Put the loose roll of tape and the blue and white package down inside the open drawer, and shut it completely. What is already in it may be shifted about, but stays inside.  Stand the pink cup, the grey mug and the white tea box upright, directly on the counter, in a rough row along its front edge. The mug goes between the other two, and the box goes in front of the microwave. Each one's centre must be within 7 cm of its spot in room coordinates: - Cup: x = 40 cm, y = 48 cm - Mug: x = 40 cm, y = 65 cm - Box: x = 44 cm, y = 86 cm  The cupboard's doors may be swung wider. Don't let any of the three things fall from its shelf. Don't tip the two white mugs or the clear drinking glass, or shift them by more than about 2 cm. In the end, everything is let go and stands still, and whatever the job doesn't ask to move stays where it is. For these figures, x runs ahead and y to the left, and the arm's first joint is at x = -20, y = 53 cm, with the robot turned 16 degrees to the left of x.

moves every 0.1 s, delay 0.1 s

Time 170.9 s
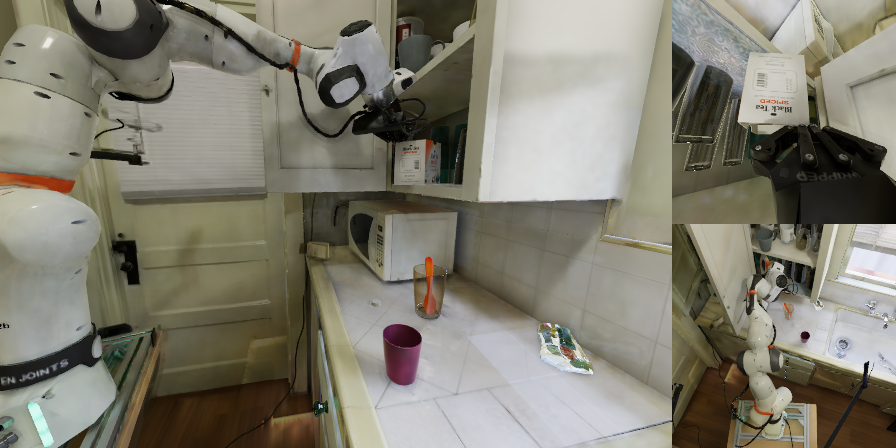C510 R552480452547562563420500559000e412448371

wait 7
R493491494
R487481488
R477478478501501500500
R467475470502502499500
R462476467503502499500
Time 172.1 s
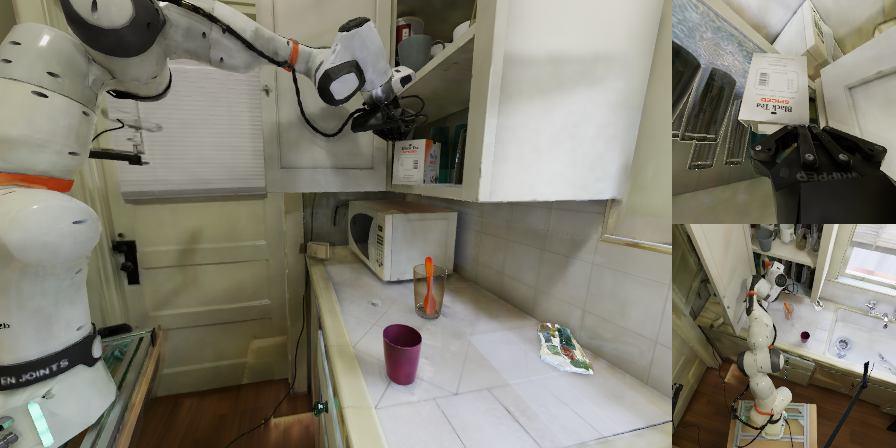C510 R550479449547565560421502561000e409446367

R457479465505502499500
R454484463505503499500
R452488463506503499500
R450489465506502498500
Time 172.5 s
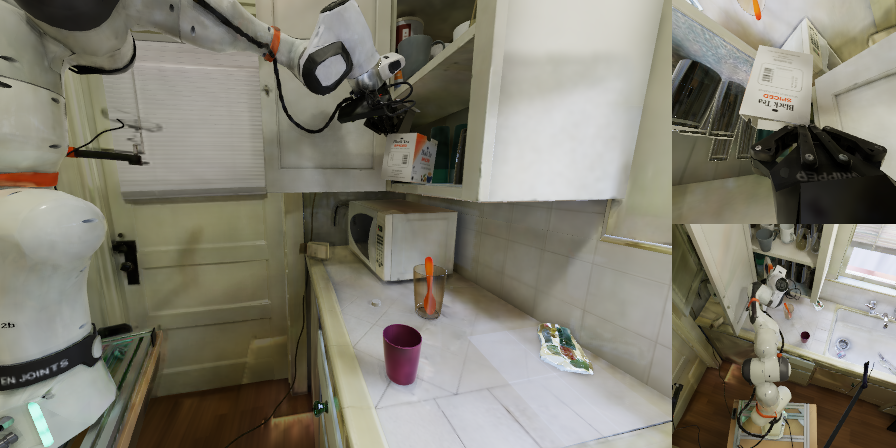C510 R542477438550566556424502565000e403441353

R447488467507501498500
R448487467506501497500
R448487466506502497500
R449487465506502496500
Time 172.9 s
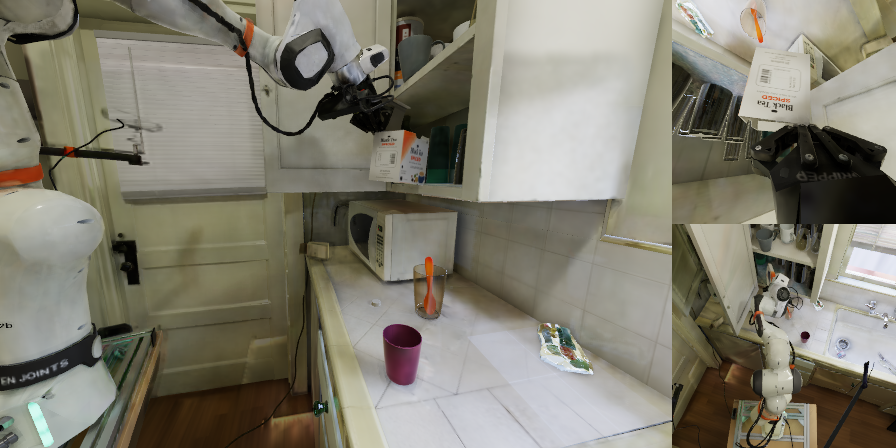C510 R531477428551566555427501568000e395439337

R450488466505503496500
R452496469505503496500
R454504472505504495500
R456510475504504495500
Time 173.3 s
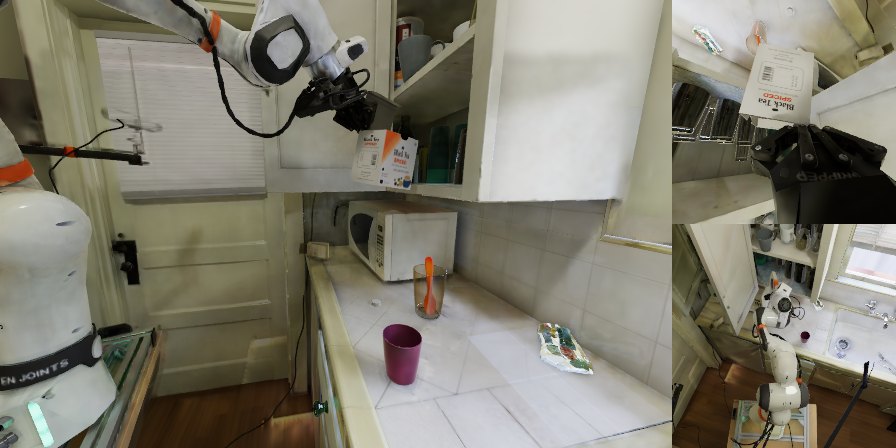C510 R520479418554566553430499572000e386439326

R464521485504504495500
R472527494504504495500
R480532501503504495500
R486522503503503495500
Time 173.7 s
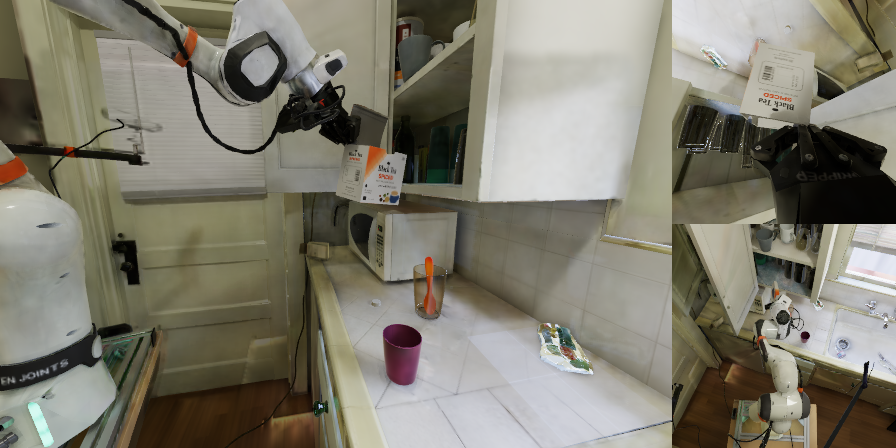C510 R513491414556566550434499575000e380440322

R490522506503503495500
R494523507503503495500
R496528509502504494500
R498521509502503494500
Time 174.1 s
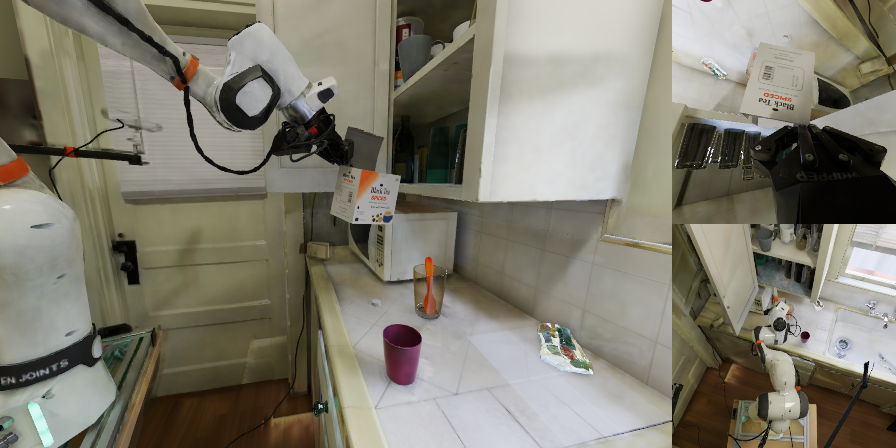C510 R511502415557566548437498578000e380440325

R498523510502503495500
R499525510502503495500
R499529510502504495500
R499521509502503495500
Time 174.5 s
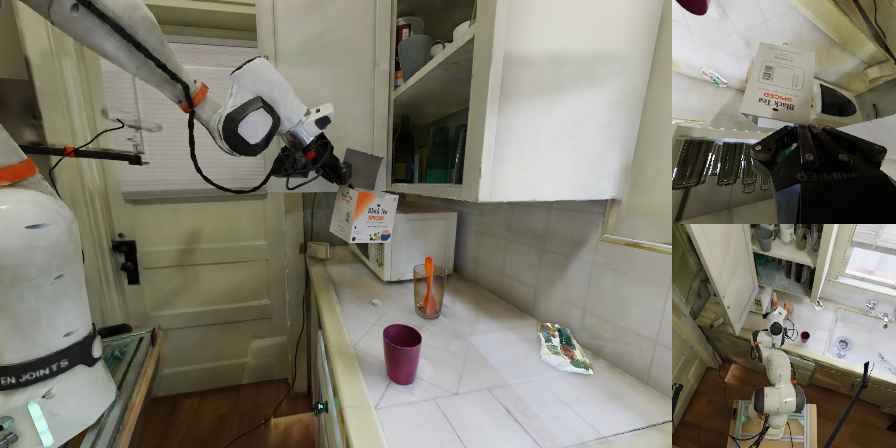C510 R511514417559567545441499580000e384438331

R499522511502502495500
R500523513502502494500
R499527514502502494500
R499520513502501495500
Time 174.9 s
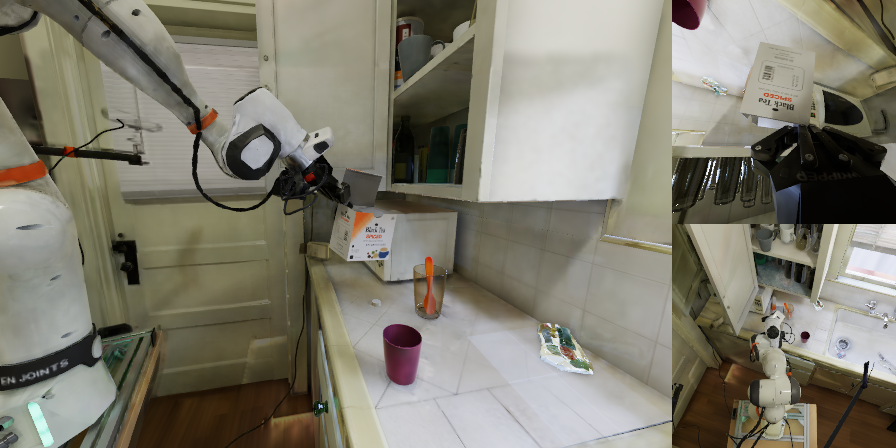C510 R510526420561567542443499582000e389438339

R500521515502500495500
R501521517503500495500
R501525519503500495500
R501518516503500495500
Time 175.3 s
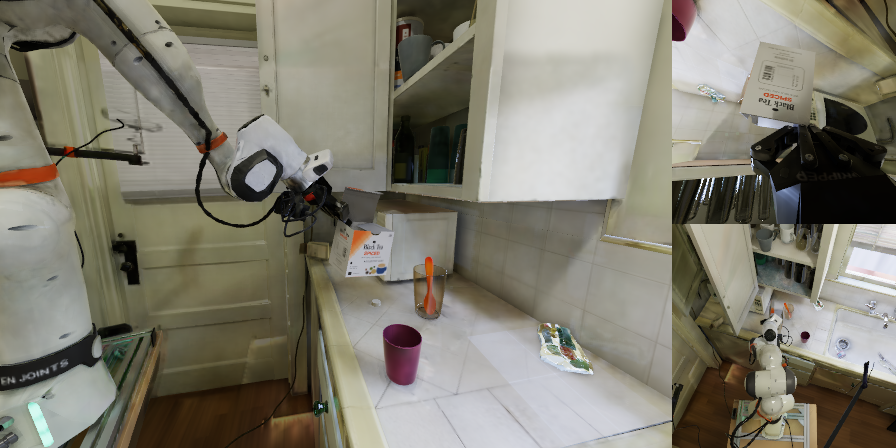C510 R510538423561568541444500583000e395439347

R502519519503500496500
R504519521503499496500
R505521525503499495500
R506513523503499495500
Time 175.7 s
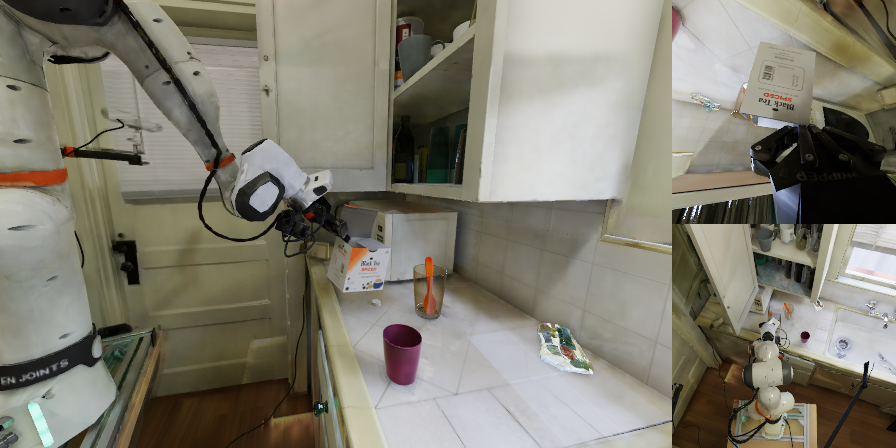C510 R509550426560569540444500583000e403441355

R507510533503498495500
R508505541504497495500
R508504549504496495500
R508498542504497495500
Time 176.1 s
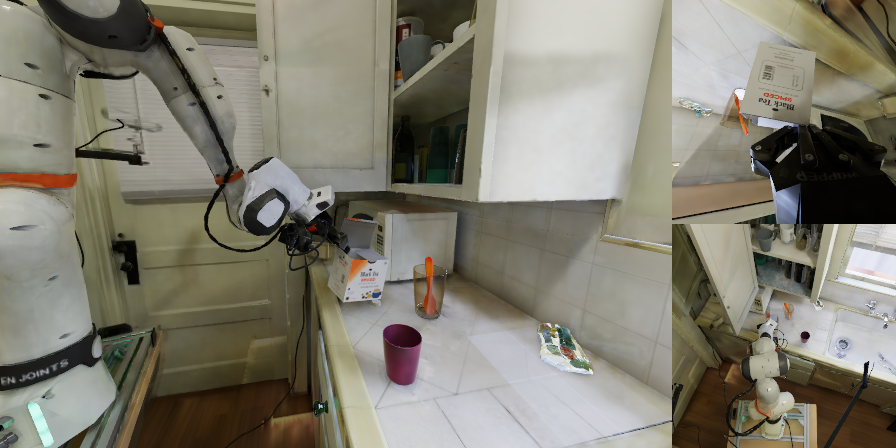C510 R509558434558570541442500581000e409445363

R508495545504496495500
R508491548504496494500
R507490552505495494500
R506488546505496495500
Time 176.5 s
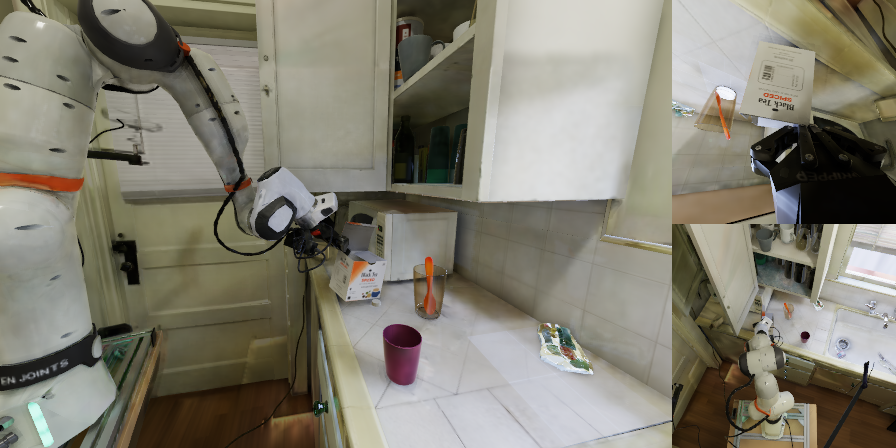C510 R510562445556570544439500579000e414449370

R504494536504496495500
R503498526504497495500
R501501521504498495500
R500501518504498495500
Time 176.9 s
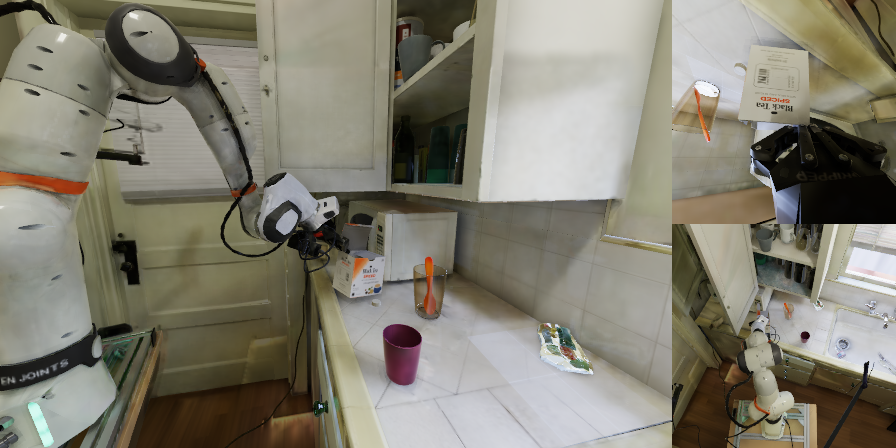C510 R510566452555569546436500577000e417452375

R499500517504498496500
R499498516504498496500
R500495515504498496500
R500494514504498496500
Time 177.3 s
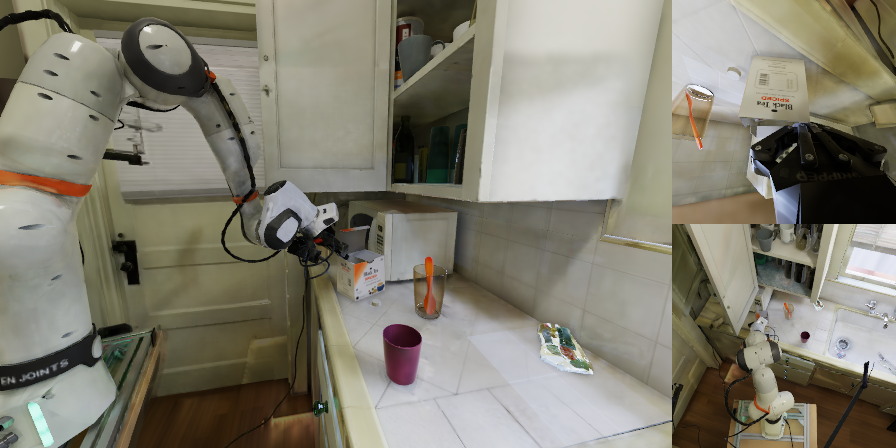C510 R510570454555569547436500577000e419454378

R499496514503498496500
R497498515503497496500
R497498514503497497500
R497497513502498497500
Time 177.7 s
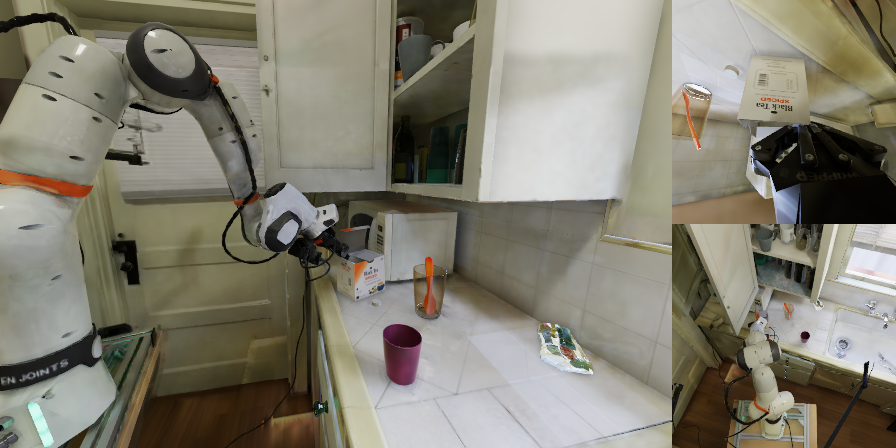C510 R510570455556568548435500576000e419455379

R498497512502498497500
R498496511502498497500
R497496511502498497500
R497495511502498497500
R497495510502498498500
R497495510502498498500
R497495510502498498500
R497495509502498498500
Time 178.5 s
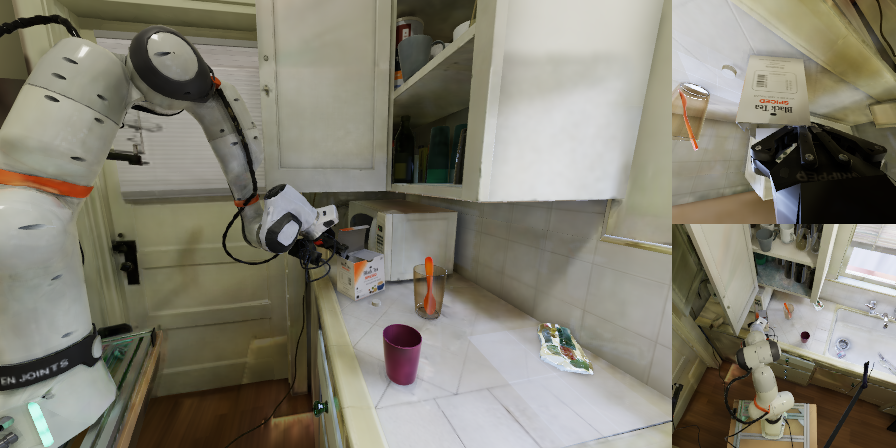C510 R510571456556568548435500576000e420456379

R498495509502498498500
R498495508502498498500
R498495507501498498500
R499495504
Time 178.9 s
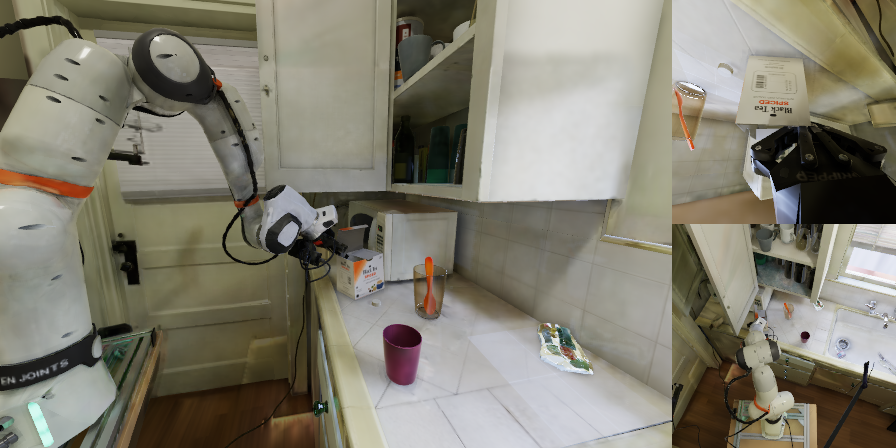C510 R509571457556567549434500575000e420456380

R500495502
R501495500
R501495500
R502495499
